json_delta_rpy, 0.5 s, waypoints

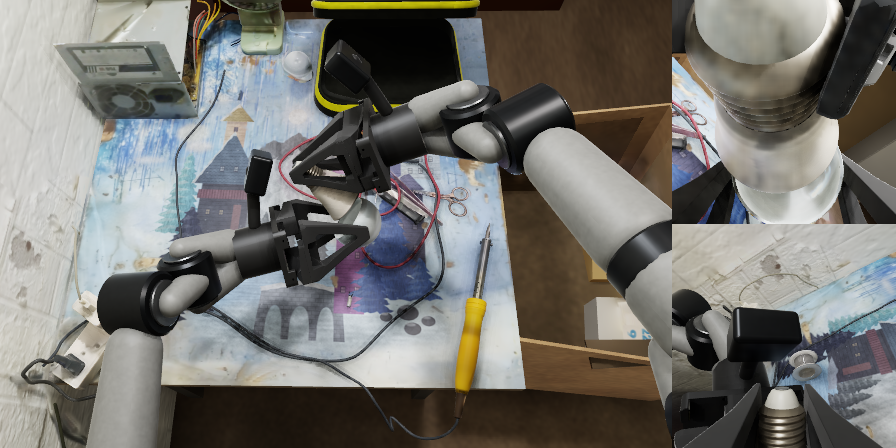R 519 26 183, -18 92 -35, 86 -2 -51, 25. L 473 -31 132, 28 -96 1, -67 -19 72, 56. Camera 219 -26 711, 40 2 -91, 2 -100 -2

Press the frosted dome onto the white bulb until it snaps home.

{"right": {"position": {"x": 0.7, "y": 0.3, "z": 1.3}, "rotation": {"roll": 0.2, "pitch": -0.1, "yaw": -0.1}, "grip": 0.00}, "left": {"position": {"x": 13.7, "y": -8.1, "z": 5.9}, "rotation": {"roll": 1.1, "pitch": 0.1, "yaw": 0.5}, "grip": 0.17}}
